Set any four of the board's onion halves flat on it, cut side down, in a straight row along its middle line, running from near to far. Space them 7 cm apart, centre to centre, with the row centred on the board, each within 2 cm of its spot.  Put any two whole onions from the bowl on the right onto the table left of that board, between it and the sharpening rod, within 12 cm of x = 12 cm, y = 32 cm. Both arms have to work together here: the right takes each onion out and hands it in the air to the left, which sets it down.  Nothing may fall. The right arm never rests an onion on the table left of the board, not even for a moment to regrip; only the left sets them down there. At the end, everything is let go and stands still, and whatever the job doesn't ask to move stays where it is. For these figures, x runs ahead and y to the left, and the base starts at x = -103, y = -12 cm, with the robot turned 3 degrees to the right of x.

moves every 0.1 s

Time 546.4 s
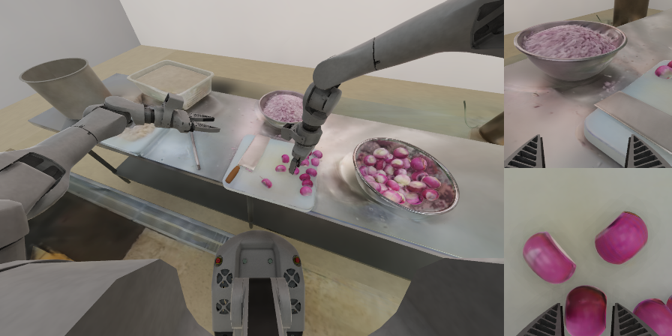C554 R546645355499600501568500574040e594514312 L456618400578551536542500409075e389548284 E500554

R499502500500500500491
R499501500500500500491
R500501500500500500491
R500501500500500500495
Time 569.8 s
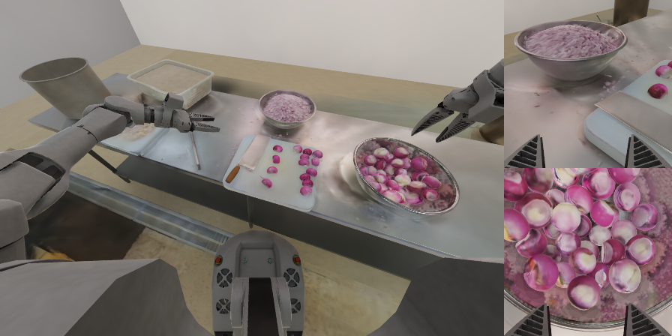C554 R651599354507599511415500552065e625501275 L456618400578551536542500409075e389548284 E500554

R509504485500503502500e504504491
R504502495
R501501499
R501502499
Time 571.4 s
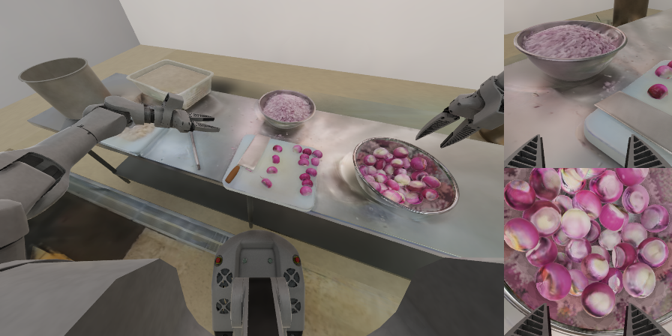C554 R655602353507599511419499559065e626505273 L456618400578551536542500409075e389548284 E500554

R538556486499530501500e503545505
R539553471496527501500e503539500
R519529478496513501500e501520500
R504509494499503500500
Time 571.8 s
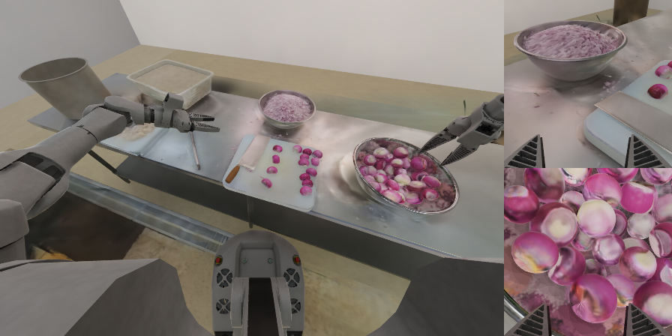C554 R667618347509599505439501579065e627517274 L456618400578551536542500409075e389548284 E500554

R497501501
R498499502
R499498502
R499498502
R498499502
R498499501
R498499501
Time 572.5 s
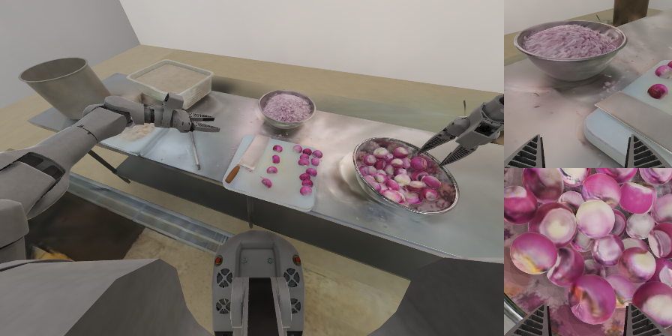C554 R667618347509599506439501579065e627517274 L456618400578551536542500409075e389548284 E500554

hold
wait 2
R500506502
R500512503
R502515502
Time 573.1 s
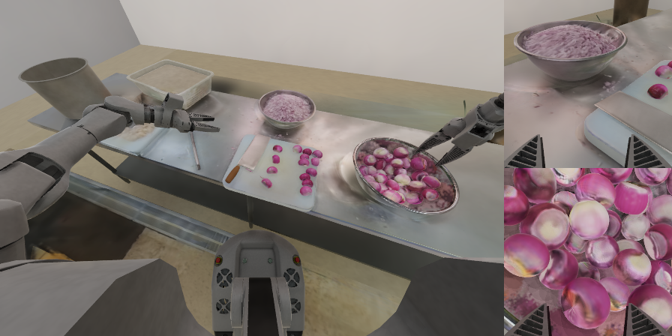C554 R666620348508599507438499579065e627518275 L456618400578551536542500409075e389548284 E500554

R503514502
R504515501
R505516500
R505516499
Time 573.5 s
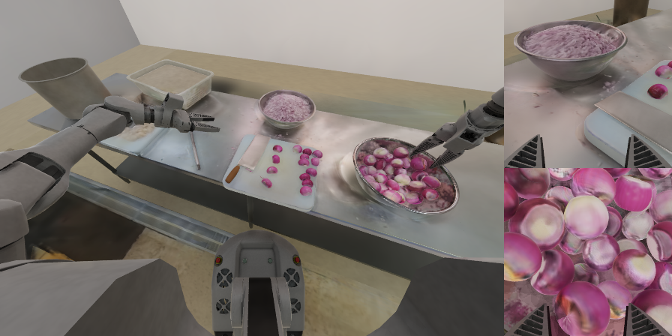C554 R666626349508599507439499579065e626520277 L456618400578551536542500409075e389548284 E500554

R505515499
R504511499
R504505498499500499495
R503501499499500499495
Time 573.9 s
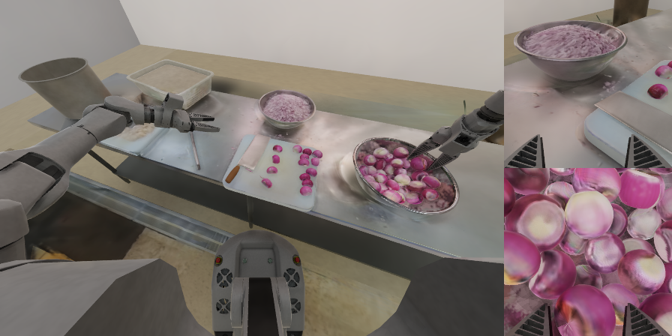C554 R667629349508599506439500579062e626522278 L456618400578551536542500409075e389548284 E500554

R501500499500500500490
R499499499500500500490
R499498499500500500490
R501497500500500500490
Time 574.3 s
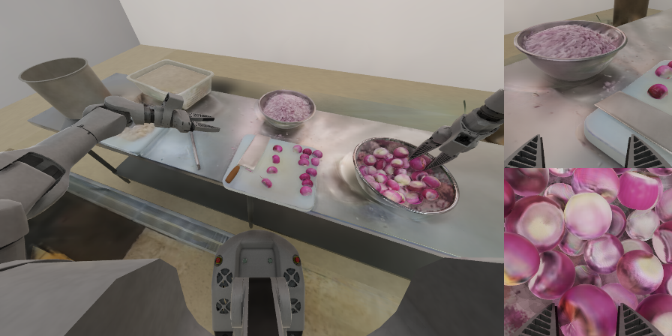C554 R667629349508599506439500579051e626521278 L456618400578551536542500409075e389548284 E500554

R502492499500500500495
R499487498499500500495
R498485498500500500495
R498486498500500500505
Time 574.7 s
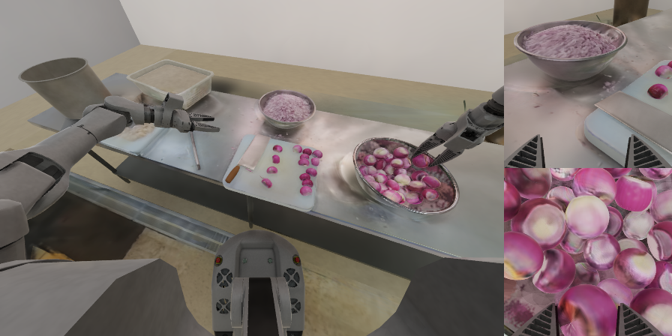C554 R666624349508599506438500579051e626520277 L456618400578551536542500409075e389548284 E500554

R500486498
R499486498
R497486497
R497486498
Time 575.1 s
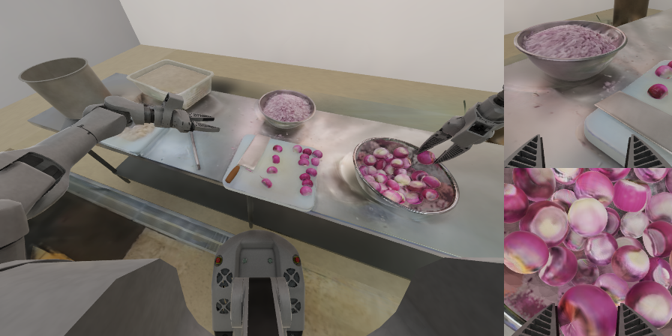C554 R666618349509599506439500579051e627517275 L456618400578551536542500409075e389548284 E500554

R499491498
R500497498
R500501497
R501501497
R501501497
R500501497
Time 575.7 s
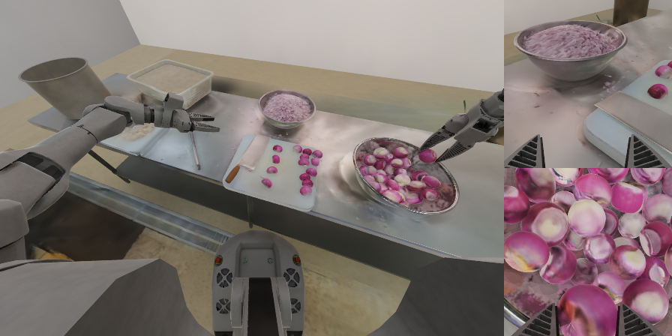C554 R666616349508599506439500579051e627516275 L456618400578551536542500409075e389548284 E500554

R500501498
hold
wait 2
R487498513501497501500e498497504
R448492546505489505500e494490514
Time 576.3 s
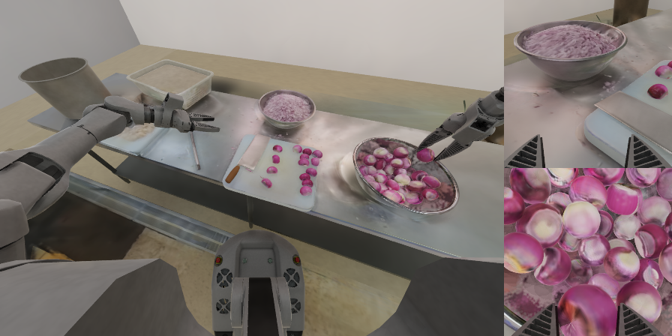C554 R661616353506599508436498577051e626515277 L456618400578551536542500409075e389548284 E500554

R392484580510478510500e487481525
R339476592512469514500e480474534
R391482554507480509500e486482523
R372482535505478511500e481481525
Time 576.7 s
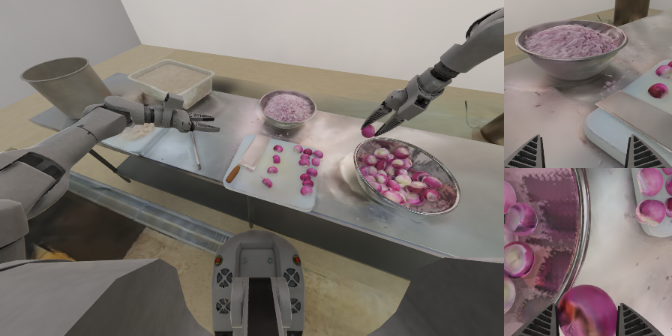C554 R610609378485597518417477551051e620507287 L456618400578551536542500409075e389548284 E500554

R315480522505469517500e470475534
R366485510503477512500e477481525
R379489484500479510500e475484523
R354489463497475513500e469482526
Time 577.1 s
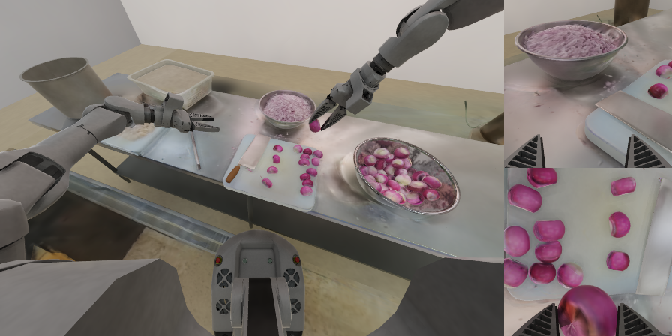C554 R550602376460591511411459521051e611500296 L456618400578551536542500409075e389548284 E500554

R399491469498482509500e477487518
R432498468497487506500e482491513
R445497472498490505500e485493510
R467498482499494503500e491496506
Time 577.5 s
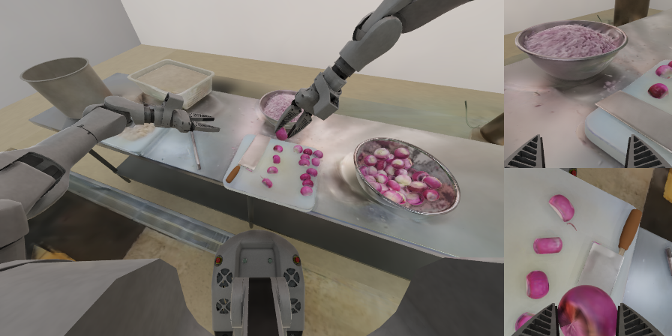C554 R523600364451587499413451507051e604496302 L456618400578551536542500409075e389548284 E500554

R491498497
R497498502
R498499502
R498499502
R498499502
R499499501
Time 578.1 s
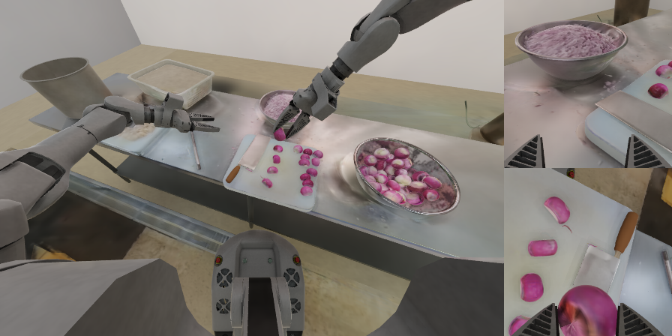C554 R521600363450587499414450506051e603496302 L456618400578551536542500409075e389548284 E500554

hold
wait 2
L515496496500503499500e501500501
L552486483500510498500e504501505
L594472463500519497500e506501509
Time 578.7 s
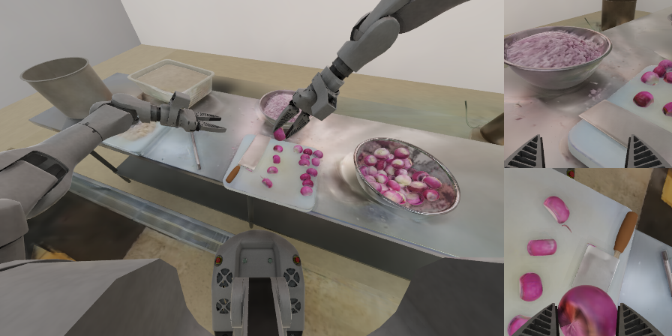C554 R521600363450587499413450506051e603496302 L470614395582549528533499406075e390548285 E500554

L615463443500525496500e509501512
L612460430501526497500e510501513
L591465431501523498500e509500511
L557477451501515499500e506500508
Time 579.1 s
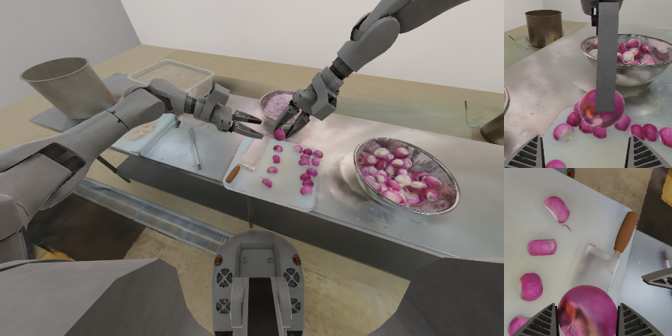C554 R521600363450587499413450506051e603496302 L510601369589546501501500400075e393548289 E500554

L523490479501506500500e503500503
L506498495
hold
hold
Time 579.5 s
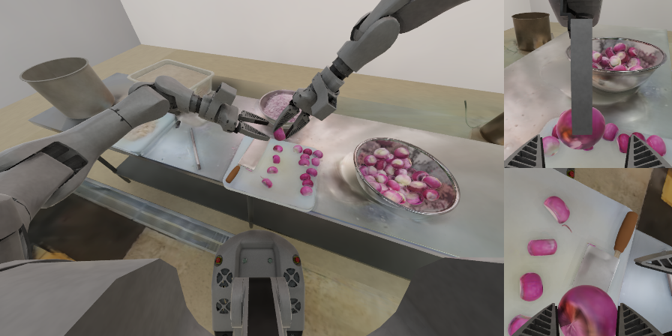C554 R521600363450587499413450506051e603496302 L514599366589546498498500400075e394549290 E500554

hold
L513506501e507505506
L539515502e519513515
L547517500e524515517
L527506499e514508510
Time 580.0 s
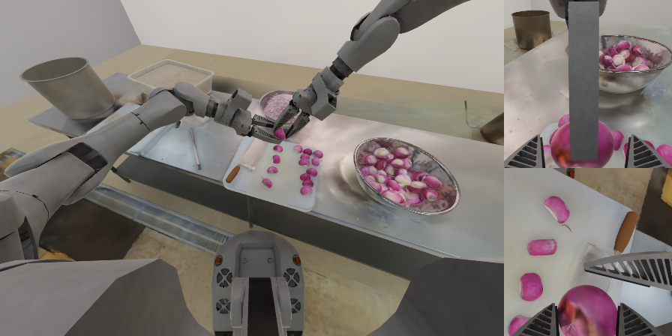C554 R521600363450587499413450506051e603496302 L526604366589546498498500400075e399552294 E500554

L508500500
hold
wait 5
L500501500499500500495
L500501500499500500495
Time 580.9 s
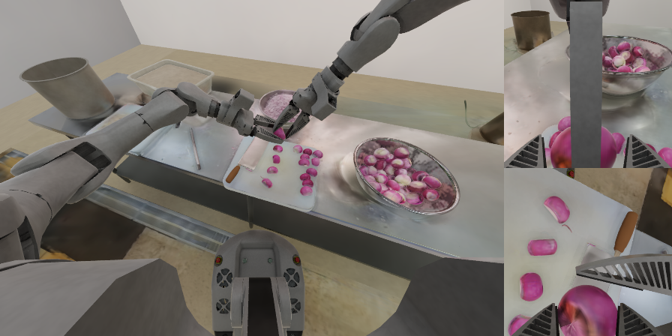C554 R521600363450587499413450506051e603496302 L527604367589546498498500400071e400553295 E500554

L500500499500500500490
L500499499500500500490
L499500499500500500490
L499500499500500500490
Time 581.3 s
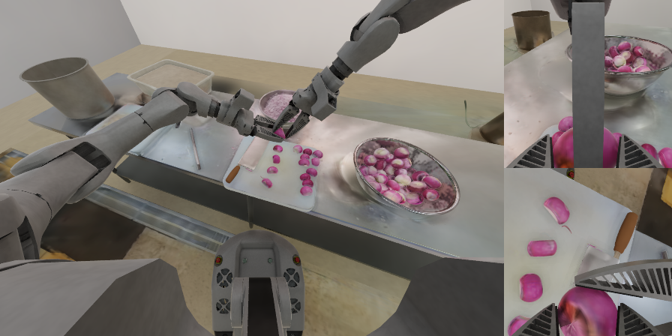C554 R521600363450587499414450506051e603496302 L527604367589546499498500400058e400552295 E500554

L500500499500501500490
L500500499500501500495
L500500499500500500495
L500500499500500500495
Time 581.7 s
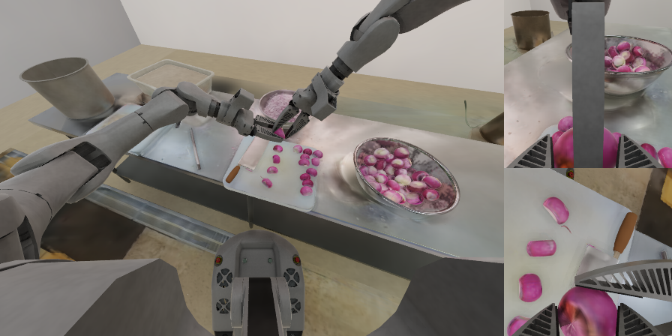C554 R520600363450587499414450505051e603496302 L527604367589546498498500400058e400552295 E500554

L500500499500500499505
hold
hold
hold
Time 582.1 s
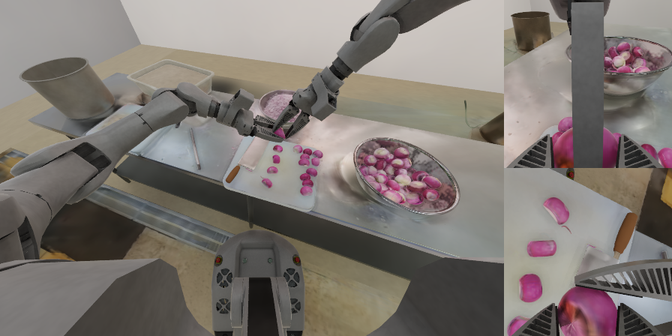C554 R520600362450587499414450505051e603496302 L527604367589546498498500400058e400553295 E500554

R501499501500500500516
R501499501500500500516
R503494500500500500510
R505489498
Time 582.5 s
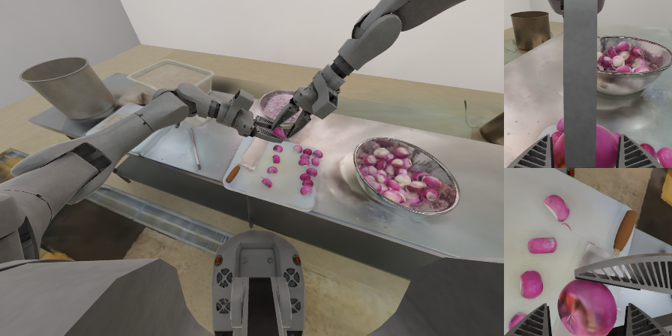C554 R521598363450587500413450505065e603495301 L527604366589546498498500400058e400553295 E500554

R508487498
R508487498
R509487498
R509487498
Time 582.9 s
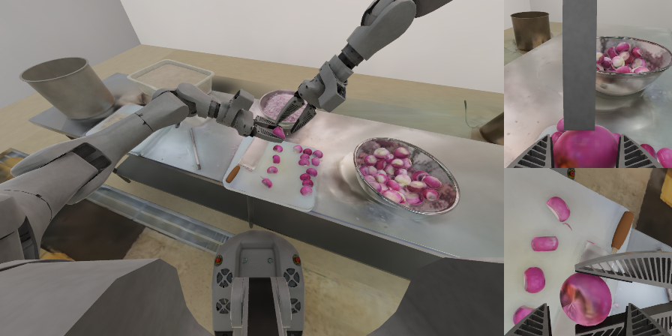C554 R524593364450587500413450505065e604493300 L527604366589546498498500400058e400553295 E500554

R507490497
R504496497
R502499497
R502501497
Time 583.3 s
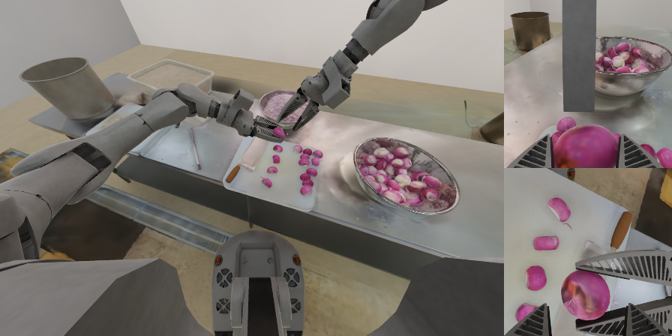C554 R525591363450587500414450505065e605493299 L527604366589546498498500400058e400553295 E500554

R501501497
R501501497
R501501497
R501501498
hold
L494505510500497501500e500500500
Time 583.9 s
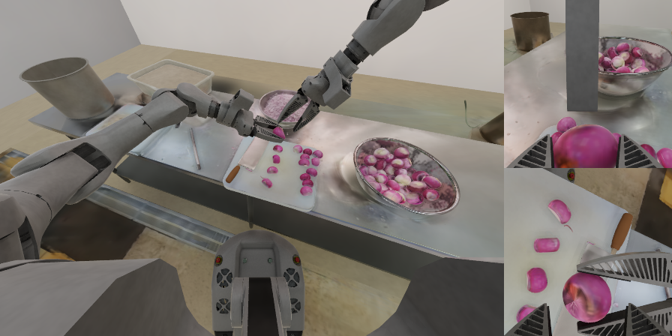C554 R526591363450587499414450505065e605493299 L527604367589546499499500400058e400553294 E500554

L475518536499489501500e498502497
L447537565498478502500e495505492
L417554581497470503500e493507488
L391566581496466505500e492508486
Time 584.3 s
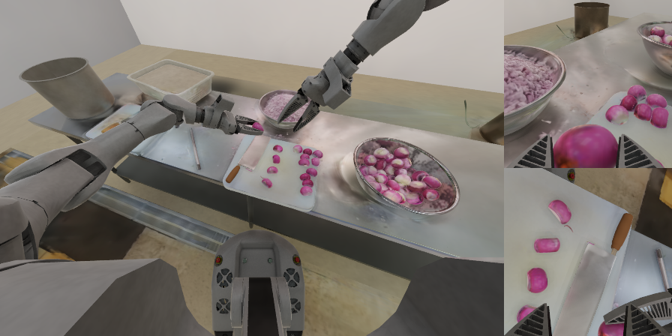C554 R526591363450587499414450505065e605493299 L500620395583549527532498405058e398555291 E500554

L373571570496466507500e492508486
L372567551496469507500e493507487
L390555531497475507500e494505489
L429534514498484505500e496503492
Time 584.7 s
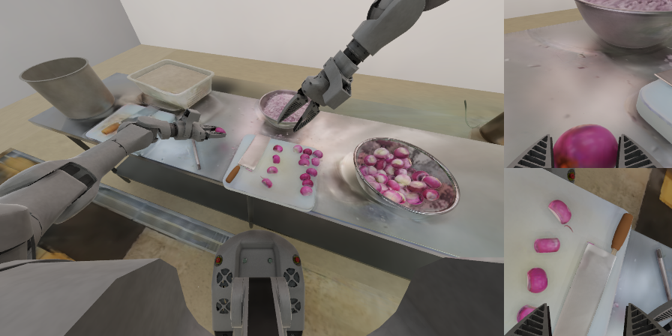C554 R526591363450587499414450505065e605493299 L455642414563557553565499424058e395557287 E500554

L472514503499494502500e498501496
L495503500
hold
L502500499
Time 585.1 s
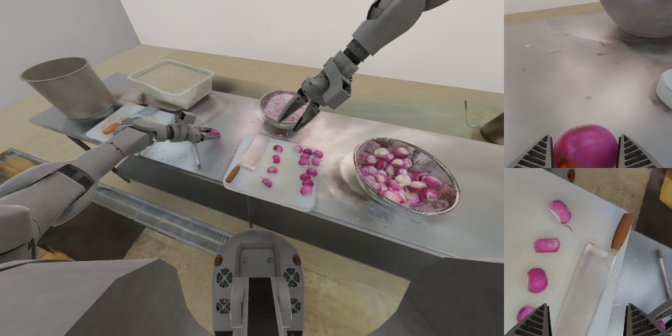C554 R526591363450587499414450505065e605493299 L447645415559558556569500428058e395557286 E500554

L503500499
L503500499
L503500499
L502500499
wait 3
R525507511501503496500e504503498
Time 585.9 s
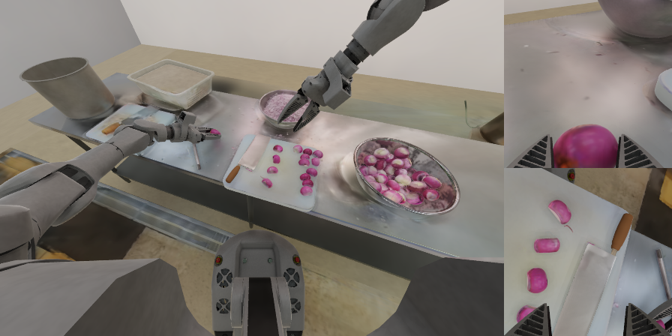C554 R527591364451587500413451506065e606493298 L448645415559558556569500428058e395557286 E500554

R594524534505512485500e519513488
R683543545508522472500e535524474
R630528528505516482500e525518480
R654528506502520479500e526523475
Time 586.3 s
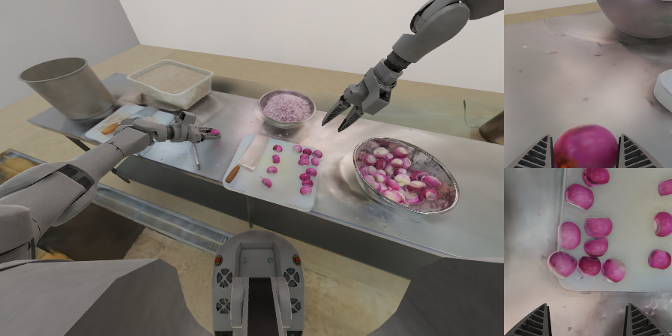C554 R582605376480597514406477524065e615500291 L448645415559558556569500428058e395557286 E500554

R613520500501514484500e518516482
R651526475499520479500e523523472
R606516480499514485500e515515480
R617518460497517484500e516519477
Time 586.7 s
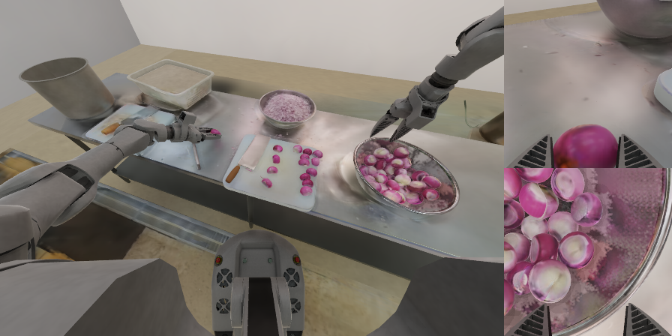C554 R634615369509599513411502545065e622507283 L448645415559558556569500428058e395557286 E500554

R602513459496514485500e513516480
R558509473498509491500e508510487
R512501494
R501498503
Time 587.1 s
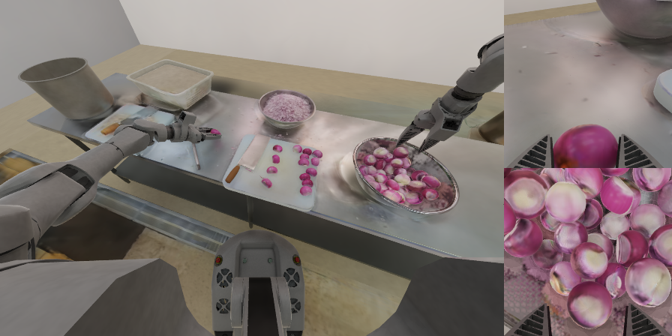C554 R654618360521597508417513554065e625511278 L448645415559558556569500428058e395557286 E500554

R501498503
R501499503
R501499503
R501499502
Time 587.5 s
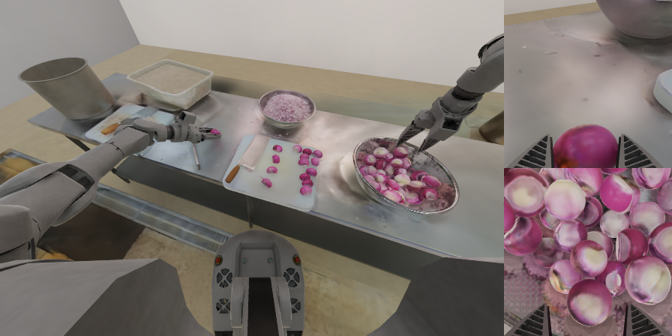C554 R654618360521597509417513554065e625511278 L448645415559558556569500428058e395557286 E500554

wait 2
R502505503 L500503501
R503510504 L501506501
R503513504 L502507501
R503513504 L502507501
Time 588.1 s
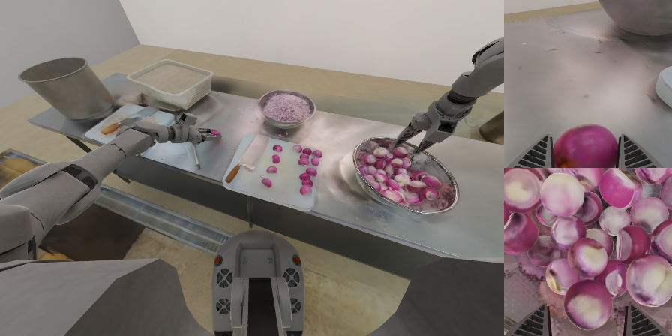C554 R655622361521597509417513554065e624512280 L448648415559558556569499428058e396558287 E500554

R503513504 L501505501
R504514503 L501502501
R504515502 L501502500
R504514502 L501502500
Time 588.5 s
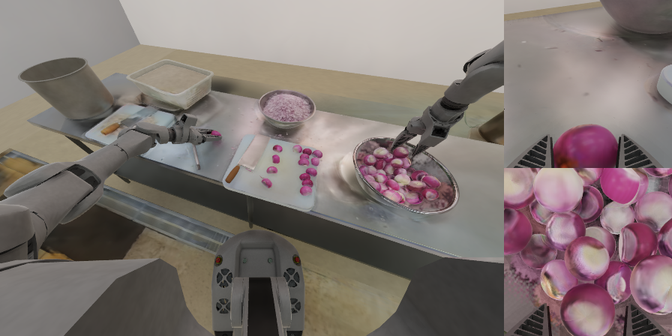C554 R656628362521597509417513554065e623515283 L448649416559558556569499428058e397558287 E500554

R503513502 L500502500
R502507501500500500495 L500502500500500500521
R500501500500500500495 L501501500500500500521
R500498501500500500490 L501500500500500500513
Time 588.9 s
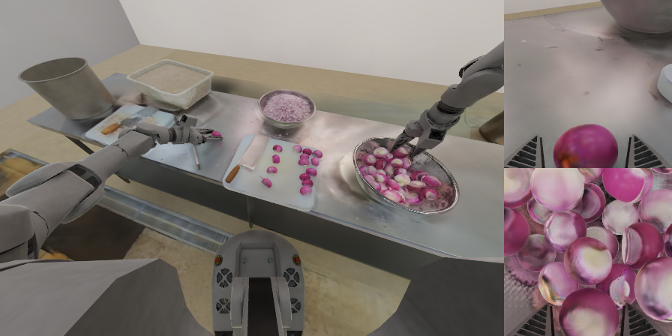C554 R657630362521597509417513554058e623516284 L448649416559558556569499428076e397559288 E500554

R499498501500500500490
R499497501500500500490
R499496500500500501490
R497491500500500501490 L499496499
